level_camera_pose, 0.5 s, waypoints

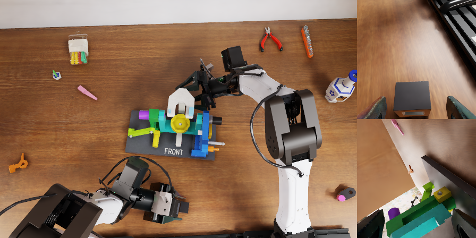R 20 825 396, -94 30 -13, 33 87 -37, 63. L 10 880 73, 86 49 -15, -19 3 -98, 56. Camera 906, 1 93 36, 100 -1 0
R505706349406530487533587463063 L502720268586549485481503402056

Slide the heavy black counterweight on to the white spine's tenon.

R505706349406531487533587463064 L504722269585551486484501401056
